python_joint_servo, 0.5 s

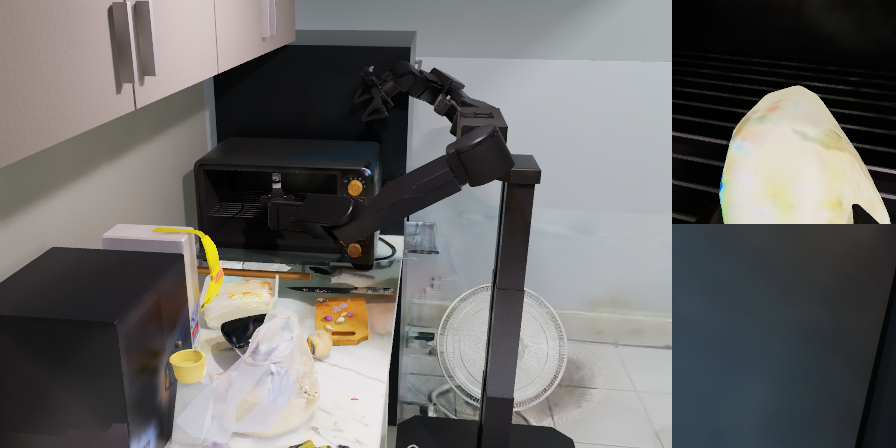R joints -106 77 75 -140 -76 -31 81, 341 -288 463, 77 2 -63, 35 -85 40, 99. L joints 60 1 -60 36 41 -43 3, 586 -161 184, 24 -96 -16, -97 -24 0, 48. Camera 134 1776 839, 13 -93 -34, -99 -14 0
right.servo_j([-1.856, 1.342, 1.313, -2.451, -1.319, -0.548, 1.420])
right.gripper.move(0.099)
left.servo_j([1.046, 0.014, -1.051, 0.629, 0.717, -0.757, 0.046])
left.gripper.move(0.048)

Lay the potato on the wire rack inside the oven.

left.servo_j([1.008, -0.088, -1.028, 0.778, 0.744, -0.752, 0.013])
left.gripper.move(0.084)
